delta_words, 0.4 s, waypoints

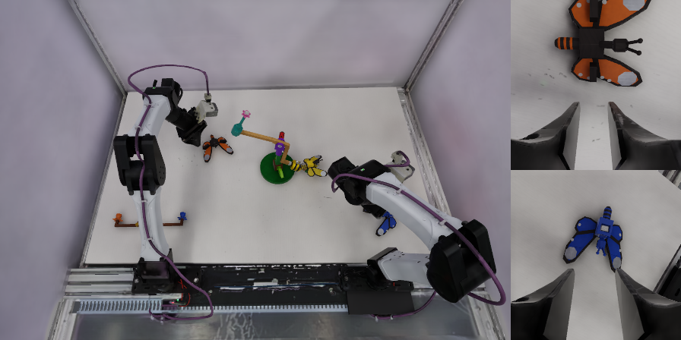R 333 843 343, 69 67 28, 52 -18 -83, 42. L -233 902 616, 50 86 10, 37 -10 -92, 27. Camera 968, -3 88 48, 100 3 0

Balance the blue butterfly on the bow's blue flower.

R right 20 down 42 near 11 tipaway 11 cw 11 tipright 1 open 1 L right 0 tipaway 0 close 1
